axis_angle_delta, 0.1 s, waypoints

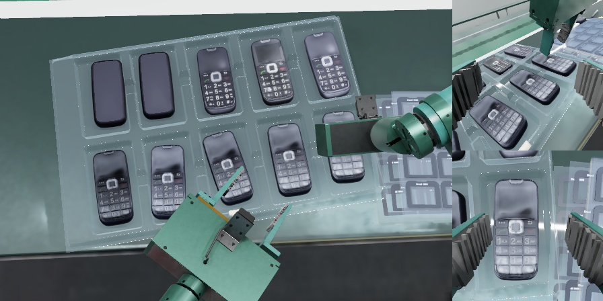R 464 -204 65, 42 2 -91, 8 -100 2, 61. L 348 -48 126, 79 -54 -27, -60 -77 -21, 74. Camera 25 6 1051, 39 -1 -92, -3 -100 0

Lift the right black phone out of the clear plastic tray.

right position: 0.1 -0.1 0.1; gripper: 6.1
left position: -0.1 -0.7 0.5; rotation: -0.72 -0.39 -0.58 0.8; gripper: 7.2
